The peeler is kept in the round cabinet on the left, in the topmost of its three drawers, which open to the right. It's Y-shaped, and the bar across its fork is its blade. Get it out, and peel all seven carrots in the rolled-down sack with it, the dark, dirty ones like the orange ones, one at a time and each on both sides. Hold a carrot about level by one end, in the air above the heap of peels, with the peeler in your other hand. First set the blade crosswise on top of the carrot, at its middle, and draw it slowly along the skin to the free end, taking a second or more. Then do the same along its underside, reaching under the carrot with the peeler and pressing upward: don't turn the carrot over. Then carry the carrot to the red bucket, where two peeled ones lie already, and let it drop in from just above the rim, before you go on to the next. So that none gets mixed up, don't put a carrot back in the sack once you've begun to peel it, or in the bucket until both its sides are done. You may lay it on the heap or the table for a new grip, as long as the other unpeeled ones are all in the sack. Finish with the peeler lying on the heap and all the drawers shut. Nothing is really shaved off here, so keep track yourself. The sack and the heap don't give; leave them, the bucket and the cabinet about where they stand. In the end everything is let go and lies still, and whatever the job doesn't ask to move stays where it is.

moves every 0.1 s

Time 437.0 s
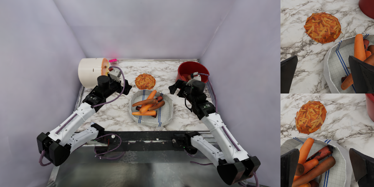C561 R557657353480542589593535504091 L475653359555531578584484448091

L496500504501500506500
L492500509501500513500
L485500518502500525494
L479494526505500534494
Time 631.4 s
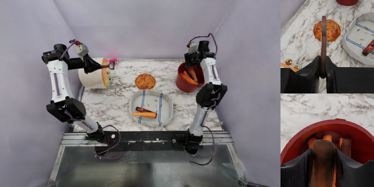C561 R593667416490572569594484530039 L441625370587527541542501409010

R500496499
R500497499
R500498499
hold
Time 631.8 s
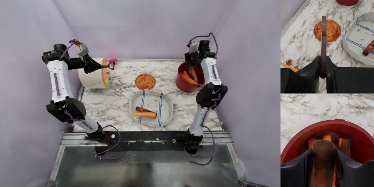C561 R593665416490571570594483530039 L441625370587527541542502409010

hold
R500502500
R500502500
R500502500499500500521
R500502500499500500521
R500502500499500500520
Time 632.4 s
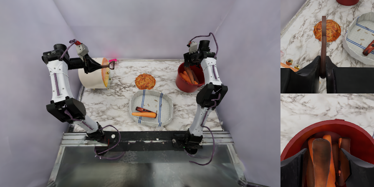C561 R593665416490571570594483530058 L441625370587527541542502409010

R500502500
hold
hold
R500502500
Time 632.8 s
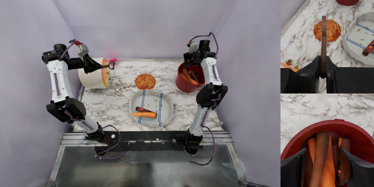C561 R593665416490571570594483530059 L441625370587527541542502409010

R498503498
R497504496498498500500
R484504480496493498500
R473503463494488497500
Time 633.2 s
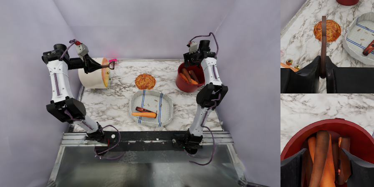C561 R593665416490571570594483531059 L441625370587527541542502409010

R460503446492482496500
R449497439493478495500
R444498438493475495500
R444507437491475495500
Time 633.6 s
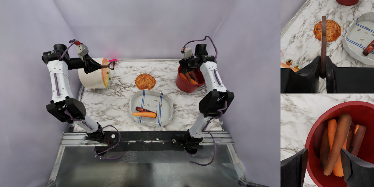C561 R582663398484576563586480546059 L441625370587527541542502409010

R446517437489475495500
R448525436488476495500
R449529434487476495500
R450528433487477495500
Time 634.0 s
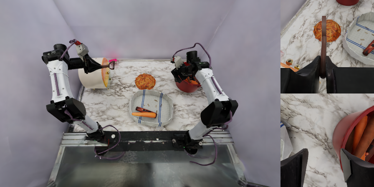C561 R565665377474583550570480569059 L441625370587527541542502409010

R451526433488477495500
R452526433488478495500
R454527433487478494500
R456528433487479493500
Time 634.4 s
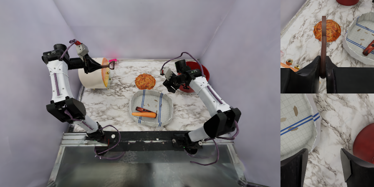C561 R549669358467587537550483585059 L441625370587527541542502409010

R458530433487479492500
R460531431486480492500
R462533431486479491500
R463534432486479491500
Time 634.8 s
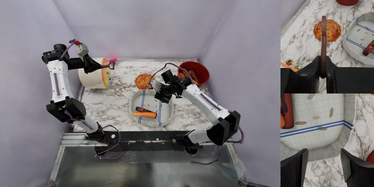C561 R534674339466591522526487596059 L441625370587527541542502409010

R467537436485480490500
R470537439485481490500
R480533453487486491500
R488532463488491491500
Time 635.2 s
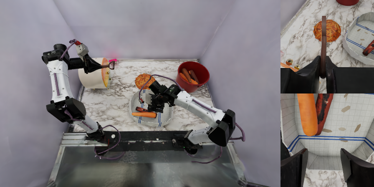C561 R524678325466594509505492600059 L441625370587527541542502409010

R499529476490496491500
R503524483491499493500
R506521487492501493500
R507521488492501493500
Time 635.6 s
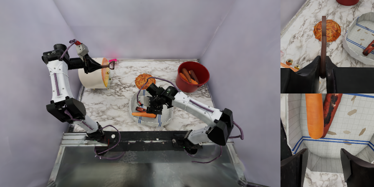C561 R522680322468595506501494600059 L441625370587527541542502409010

R507521488492501493500
R507521488492501493500
R506518489493501494500
R504511492495500497500
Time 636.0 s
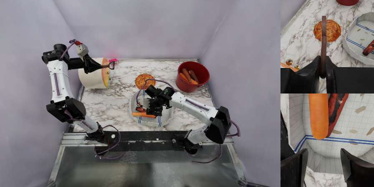C561 R523684320473596502501499600059 L441625370587527541542502409010

R501503496
R500499498
R499499499
hold
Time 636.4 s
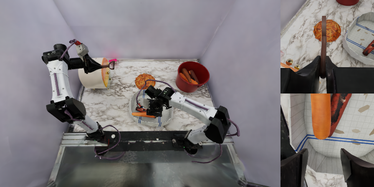C561 R524685319474597500502500600059 L441625370587527541542502409010

hold
hold
hold
hold
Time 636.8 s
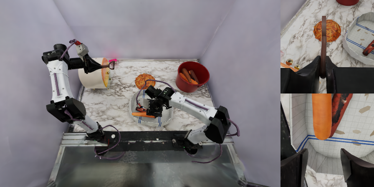C561 R524685318474596499501501600059 L441625370587527541542502409010

R493510501501501500500
R485521501
R483533502
R481540505
R484537508503502502500
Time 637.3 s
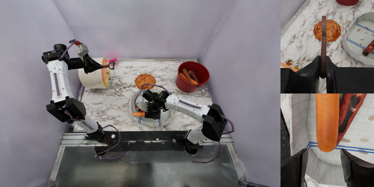C561 R522695316476597496501504600059 L441625370587527541542502409010

R485531510504502503500
R486518511505502504500
R488509510505501504500
R490503509505501503500
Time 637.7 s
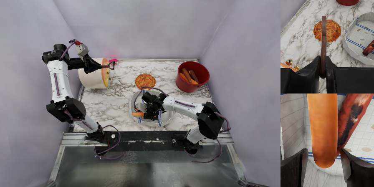C561 R520701317474597497502503600059 L441625370587527541542502409010

R492501507504501502500
R494501506503501501500
R495501505
R496501505
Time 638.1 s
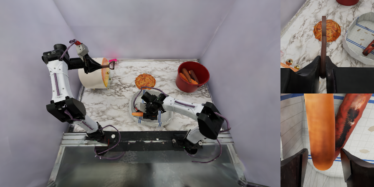C561 R519701318473596499503502600059 L441625370587527541542502409010

R498501504
R499501503
hold
hold
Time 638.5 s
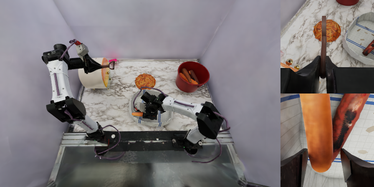C561 R518701319473596500503500600059 L441625370587527541542502409010

hold
hold
R499499500500500500460
R500499500500500500460
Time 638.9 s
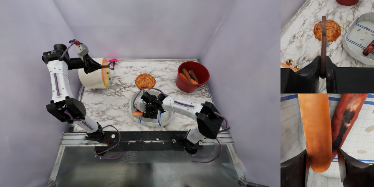C561 R518701319473596501503500600048 L441625370587527541542502409010

R500499499500500500460
R501501496498499500465
R501500496498499500465
R501500496498499500465
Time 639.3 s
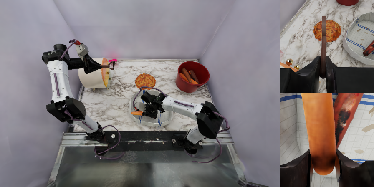C561 R518701320473596502503499600036 L441625370587527541542502409010

R501500496
R501500496
R501500496
R501500496
R501500496
R501500496
R501500496
R501500496
R501500496
R504492498
R506484500
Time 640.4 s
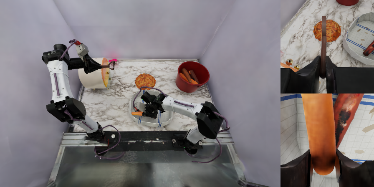C561 R518701319473596501502500600036 L441625370587527541542502409010

R510470508501499500490
R513455519505499501490
R510446539516497503490
R507441555525495505490
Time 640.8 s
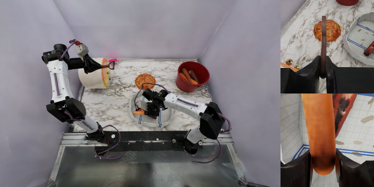C561 R521695319475597496501504600036 L441625370587527541542502409010

R506444567533491505490
R506448576538489504490
R506449583542489503490
R502445590546488504490
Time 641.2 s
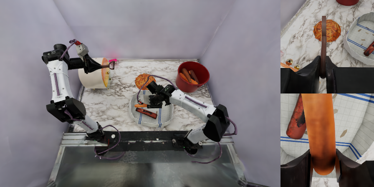C561 R524685335471594516489480597036 L441625370587527541542502409010

R499439595549488507490 L508500502505501504491
R497434598550489509490 L515501504510502508491
R497432599550490511490 L529502508520505515491
R497432599550490512490 L541498511531506522491
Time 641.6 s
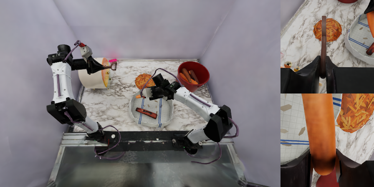C561 R524676356461583539480451584036 L446629371587529539538508408010

R497435598548490514490 L546493515539507526491
R497438595547489516490 L544491521543505527491
R496443594545489517490 L540491528544503527491
R495447593543488517490 L538495532544502527491
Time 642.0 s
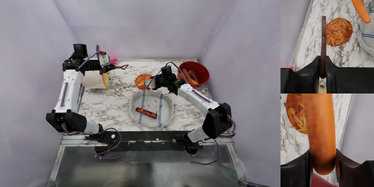C561 R525668379446562557481425563036 L463630372585536538520543412010

R495445591543488518490 L537494533546502527491
R496439590544488519490 L537491532548502527491
R496428586546489519490 L536487531549502527491
R496417583547490520490 L537483530550502526491
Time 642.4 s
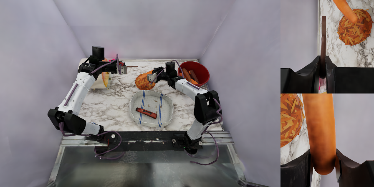C561 R524670401432541560487412545036 L477635378580544542497572431010

R498417565543492517490 L535480529549502524491
R500422549538494514490 L533482530547502523491
R502432530530498509490 L524483528539500518491
R503439520524500507490 L516485526532498514491
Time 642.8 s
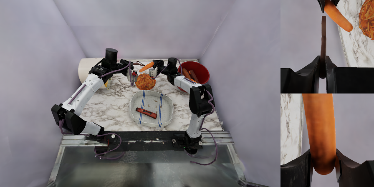C561 R522663413424522560494404528036 L488634381575544549476587457010

R506446514520502505490 L506485521523496508491
R508451513518504504490 L501482515517496504491
R509455514517505504490 L501481511513496501491
R510456514516505504490 L501483509511497500491
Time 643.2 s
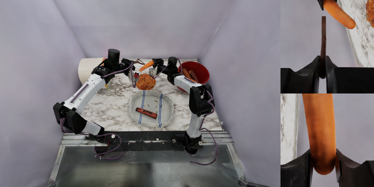C561 R520659414422518560495403523036 L489635385572544554470589467010

R510458513515505504490 L502484508510497500491
R510467511513505503490 L502484507509497500491
R508478507509504502490 L502486506508497499491
R504487504506503501490 L501489505506498499491
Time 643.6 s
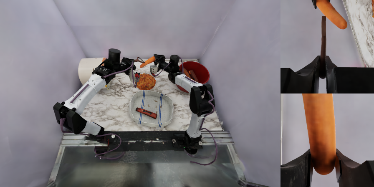C561 R522652417423510563498401514036 L489633386570542557469591471010

R501492501503501501490 L500491503504499499491
R500496500 L499495501
hold
hold
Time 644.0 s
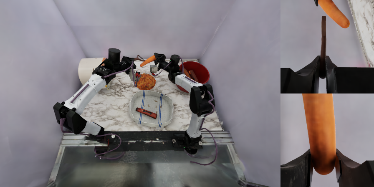C561 R523650417424507564499401510036 L489631387570540559470592474010

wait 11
L519502507
L536503516
L546507523
L546512528
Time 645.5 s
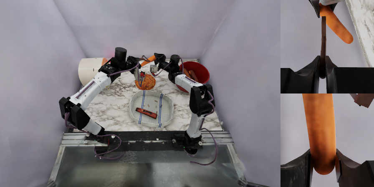C561 R523650417424507564499401511036 L499633389572542556468591474010

L526517523501495499491
L511514517502494498491
R499497499 L503518511502495498491
R499497499 L501527509500496498491
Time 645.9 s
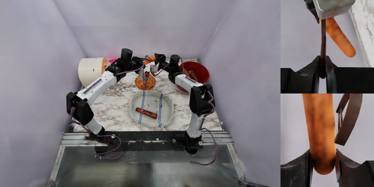C561 R524651418425509565499401513036 L504637393572539557469592476009

R499496499 L499526506500496499491
R499495499 L495525502498496500491
R498494499 L489523497496496501491
R497493499503499501490 L485522493495496502491
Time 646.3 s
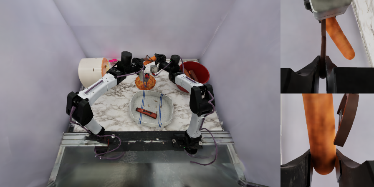C561 R524652418424510565499401514036 L504638393573534559472594480009

R498493499503499501490 L481522490494496503491
R500494501 L480522488493497503491
R501495501 L480523488493497503491
R501497501 L478524489493497504491
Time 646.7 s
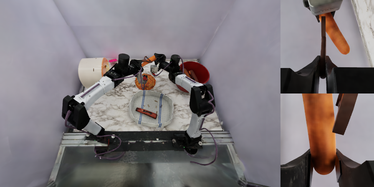C561 R523650417423508563499401511036 L501637389573533560472594482009

R501500501 L478526489492497504491
R502501501 L477527489492497504491
R502502501 L477527489492497504491
R502503501 L477527489491497504491
